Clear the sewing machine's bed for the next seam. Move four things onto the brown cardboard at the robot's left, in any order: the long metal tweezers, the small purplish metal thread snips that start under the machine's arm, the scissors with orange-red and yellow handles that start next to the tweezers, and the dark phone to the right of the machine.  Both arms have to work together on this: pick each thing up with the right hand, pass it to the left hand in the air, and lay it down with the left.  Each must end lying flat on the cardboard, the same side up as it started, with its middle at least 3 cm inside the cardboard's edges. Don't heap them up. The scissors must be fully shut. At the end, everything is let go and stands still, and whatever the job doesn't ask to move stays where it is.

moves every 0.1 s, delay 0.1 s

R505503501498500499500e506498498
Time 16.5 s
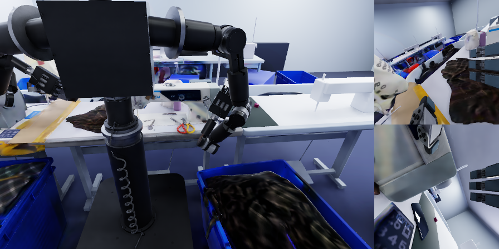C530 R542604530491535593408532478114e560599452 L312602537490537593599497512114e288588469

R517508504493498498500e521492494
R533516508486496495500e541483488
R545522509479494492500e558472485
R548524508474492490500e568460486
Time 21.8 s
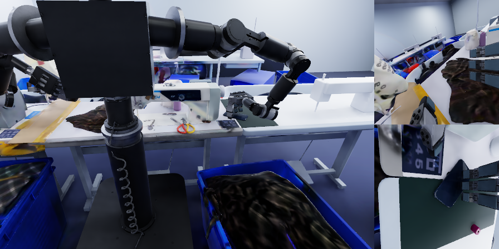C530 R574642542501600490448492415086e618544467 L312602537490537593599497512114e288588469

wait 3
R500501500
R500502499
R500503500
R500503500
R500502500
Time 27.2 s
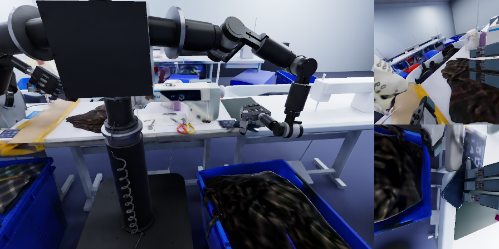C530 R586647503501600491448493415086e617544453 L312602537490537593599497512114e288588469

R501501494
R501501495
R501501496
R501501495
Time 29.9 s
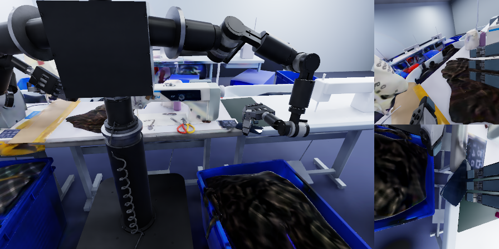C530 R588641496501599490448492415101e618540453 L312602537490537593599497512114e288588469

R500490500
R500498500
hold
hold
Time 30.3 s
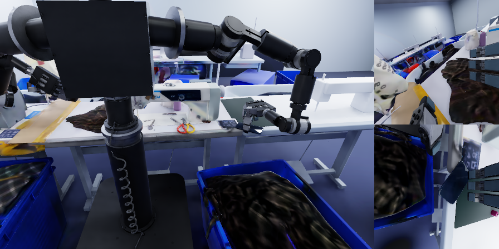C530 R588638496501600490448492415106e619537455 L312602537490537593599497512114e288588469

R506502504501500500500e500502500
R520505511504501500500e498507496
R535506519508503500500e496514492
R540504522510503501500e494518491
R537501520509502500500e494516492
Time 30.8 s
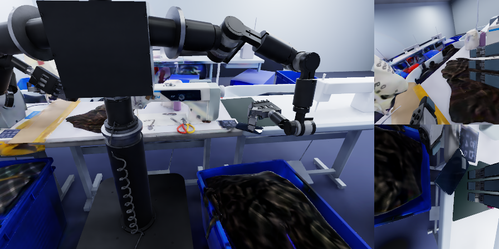C530 R598640502500600498446498416106e618540453 L312602537490537593599497512114e288588469

R524499514506501500500e496511495
R508500505e498505498
hold
hold
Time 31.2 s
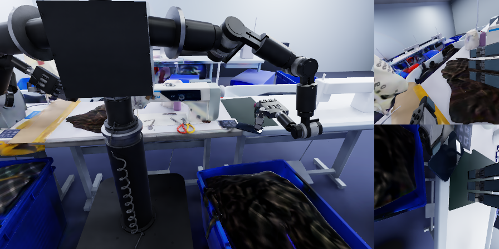C530 R607640506500600505445504417106e616545451 L312602537490537593599497512114e288588469

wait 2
R499505500e498505498
R498514501e494514495
R498516501e493516494
R498509501e496509497
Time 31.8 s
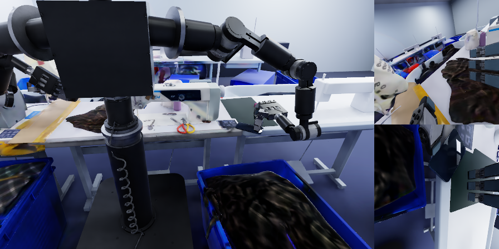C530 R606643507500600505445505417106e615547450 L312602537490537593599497512114e288588469

R499502501
R500500500
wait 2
R500501500
R500502500
R500503500
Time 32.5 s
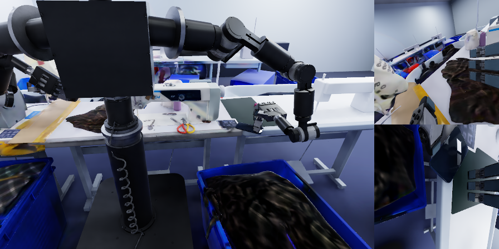C530 R606644507500600506444505417106e615549450 L312602537490537593599497512114e288588469

R500503500
R500502500
R500502500
R500503500
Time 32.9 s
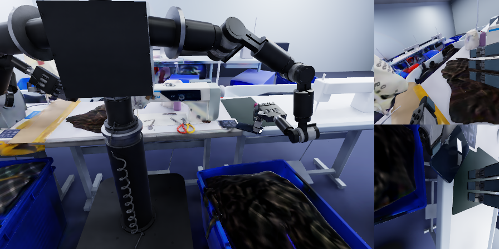C530 R606645507500600506444505417106e614550449 L312602537490537593599497512114e288588469

R500503500
R500502499
R500502499
R500503500
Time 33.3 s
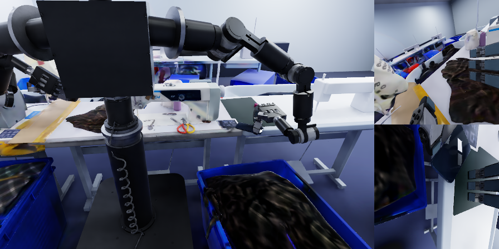C530 R606646507500600505444505417106e614551449 L312602537490537593599497512114e288588469

R500503500
R500502500
R500502500
R500503500
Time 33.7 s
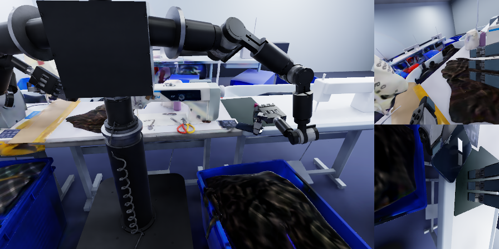C530 R606647507500600506444505417106e613552448 L312602537490537593599497512114e288588469

R500503500
R500502500
R500502500
R500503500
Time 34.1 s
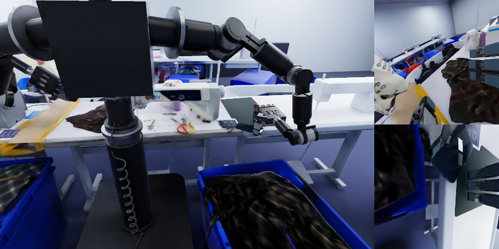C530 R606648507500600506444505417106e613553448 L312602537490537593599497512114e288588469

R500503500
R500502500
R500502500
R500503500
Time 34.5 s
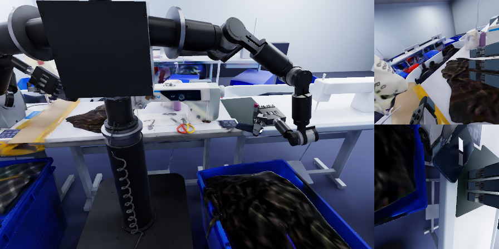C530 R606649507500600506444505417106e612554448 L312602537490537593599497512114e288588469

R500503499
R500502499
hold
hold
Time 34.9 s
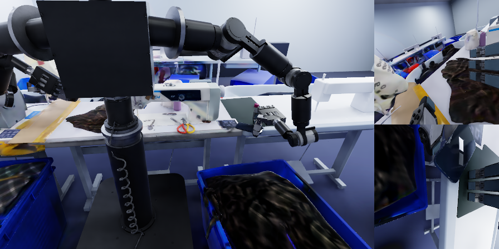C530 R606650507500600505444504417106e612555448 L312602537490537593599497512114e288588469

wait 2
R500501500500499500491
R500501500500499500491
R500501500500500499493
R500501500500500500491
R500501499500500500494
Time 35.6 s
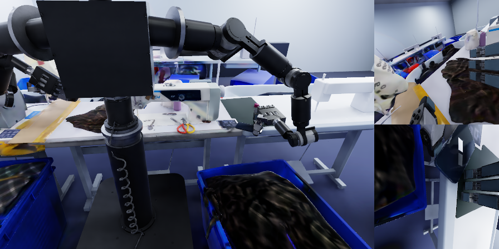C530 R606650508500600506445505417087e612555448 L312602537490537593599497512114e288588469

R500501500500500500491
R500501500499500500493
R500501499499500500492
R500501500500500500493
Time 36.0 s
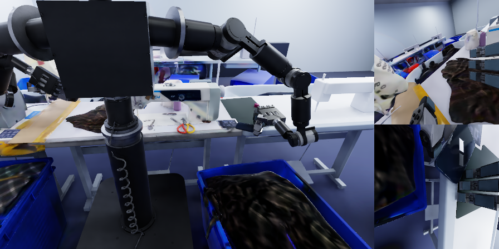C530 R606650508499600506445505417071e612556448 L312602537490537593599497512114e288588469

R500501500500500500491
R500501499500500500492
R500501499500500500492
hold
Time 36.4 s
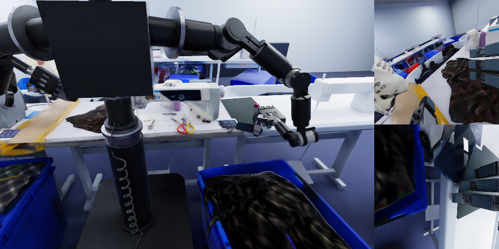C530 R606650507499600506445504417053e611556447 L312602537490537593599497512114e288588469

hold
hold
hold
R500498500
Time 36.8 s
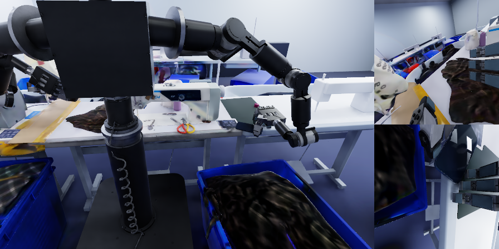C530 R606650507499600506445504417053e611556447 L312602537490537593599497512114e288588469

R500495500
R501491500
R501488500
R501484500
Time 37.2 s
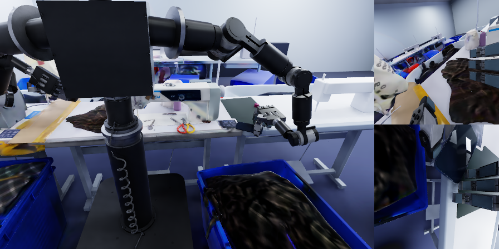C530 R606649506500600505445504416053e613553448 L312602537490537593599497512114e288588469

R500481501
R500481501
R501481500
R501489500
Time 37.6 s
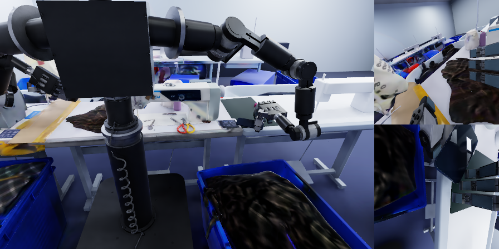C530 R606641507500600505445504416053e616547451 L312602537490537593599497512114e288588469

R500497500
hold
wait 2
R495501500e500499501
R482504498498499500500e500499501
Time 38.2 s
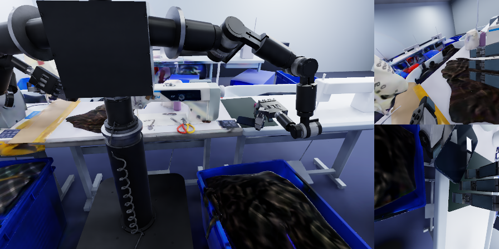C530 R606640507500600505445504416053e617544452 L312602537490537593599497512114e288588469

R464506496496497501500e501498501
R446505494495495502500e500498501
R433501493496493502500e500499501
R421492494497490503500e500499501
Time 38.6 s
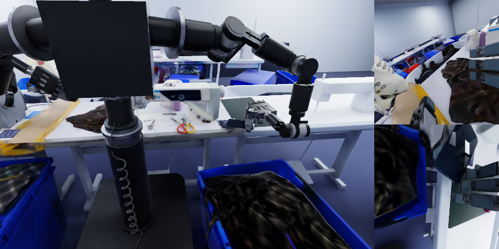C530 R588642504500600499450499414053e617544452 L312602537490537593599497512114e288588469

R415480495499488503500e500498501
R415468497502488502500e500499501
R420460497504487502500e500499501
R431456498506488502500e500499502
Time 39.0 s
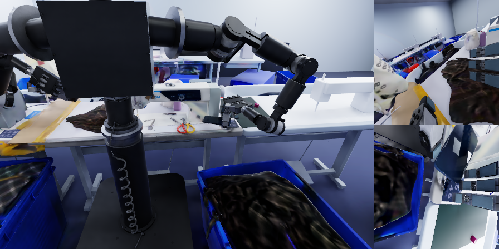C530 R553632503498600500465499406053e617544452 L312602537490537593599497512114e288588469

R445457499507490501500e500500502
R458463500506492501500e500499501
R476476500504495501500e500500500
R491491499e500500500
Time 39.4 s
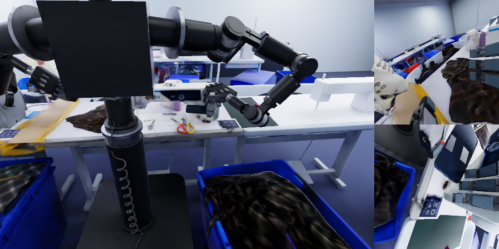C530 R531615503495600508478507403053e617543453 L312602537490537593599497512114e288588469

R499499500
hold
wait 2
R497500499e499502498
R489502496500498502500e497507495
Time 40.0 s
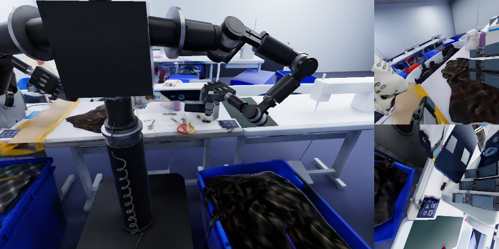C530 R530614503496599509480508402053e617543453 L312602537490537593599497512114e288588469

R479506493499496503500e495513492
R469509490499494504500e492519490
R459510487499491505500e488525488
R449511485499489505500e485530486
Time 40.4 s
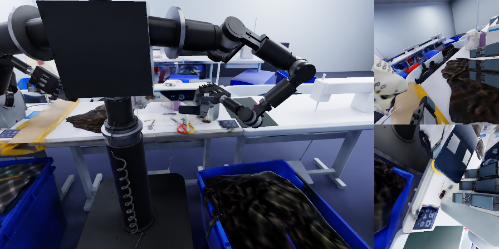C530 R520617499490599507487506401053e614550450 L312602537490537593599497512114e288588469

R441513483499488505500e480536486
R435514482499487506500e475541487
R430515481499486505500e470543489
R426515481500485503500e465545492
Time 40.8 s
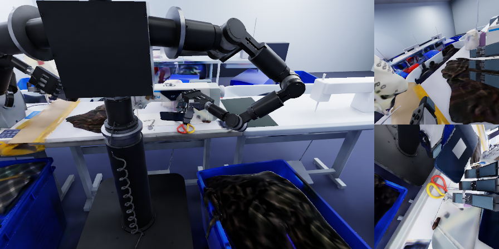C530 R494623491481598502505503400053e605564444 L312602537490537593599497512114e288588469

R424515483500485502500e460545497
R422514485500485500500e454545501
R421512489501485499500e450543505
R424511492501486497500e446540509
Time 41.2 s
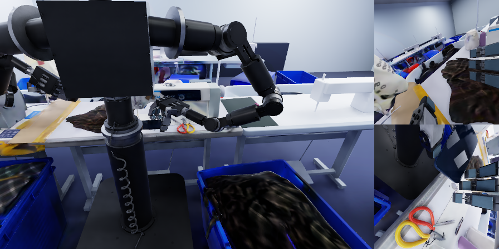C530 R462630484480598496527502404053e587583444 L312602537490537593599497512114e288588469

R428509498503488495500e444535514
R429505503503490494500e441531518
R434501508504492493500e441525520
R439498511504493493500e442520522
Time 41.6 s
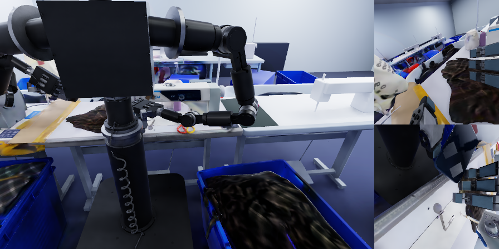C530 R431635483489599497543502410054e564597449 L312602537490537593599497512114e288588469

R444495515504495493500e443514523
R452492519505498492500e447508521
R456486519504499493500e450504521
R463485520504500494500e456501522
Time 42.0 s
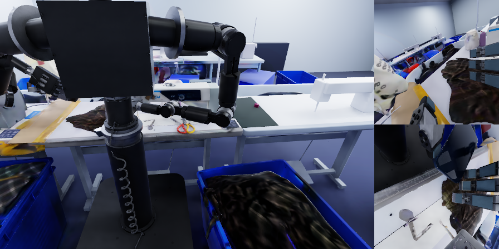C530 R407632490501600501550500413054e539603459 L312602537490537593599497512114e288588469

R471486522506502494500e462498518
R475484518504502496500e467497515
R482486515503502496500e474496512
R487488510502502498500e481497509
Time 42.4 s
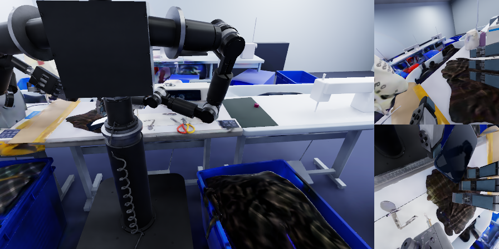C530 R397627498508599507547503412054e526602465 L312602537490537593599497512114e288588469

R493493506e490498505
R497497503e496499502
hold
hold
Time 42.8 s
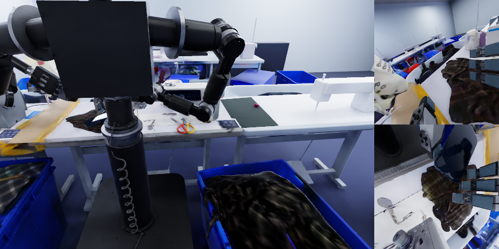C530 R395624500509599509546504411054e522602467 L312602537490537593599497512114e288588469

hold
hold
hold
L500501501e501500500
L500502502500499501500e503501501
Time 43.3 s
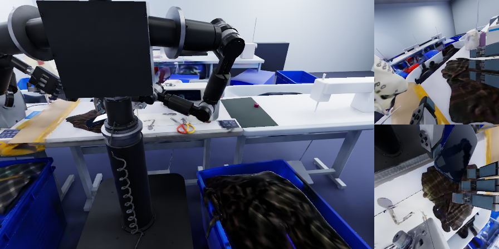C530 R395624500509599509546503411054e522602467 L312602537490537593599497512114e288588469

L500504504500497502500e507503502
L500507507500496504500e510504503
L500509510500495505500e513505504
L501510512500494505500e516506505
